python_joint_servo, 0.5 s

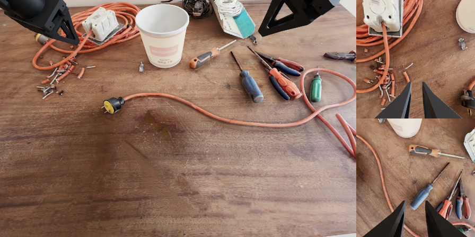R joints -104 51 92 -122 -101 -23 68, 502 -139 179, 28 32 -91, 75 -67 0, 29. L joints 101 -61 -103 109 95 21 -64, 567 274 109, 32 -15 -93, -44 -90 -1, 16. Torso joints 140. Base. Camera 219 26 340, 50 -1 -87, 0 -100 0
right.servo_j([-1.814, 0.891, 1.611, -2.137, -1.759, -0.406, 1.181])
right.gripper.move(0.029)
left.servo_j([1.755, -1.062, -1.794, 1.905, 1.663, 0.370, -1.112])
left.gripper.move(0.016)
torso.move(0.140)
base.move(0.000, 0.000, 0.000)

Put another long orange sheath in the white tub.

right.gripper.move(0.030)
left.servo_j([1.724, -1.264, -1.827, 1.909, 1.592, 0.117, -1.059])
left.gripper.move(0.017)
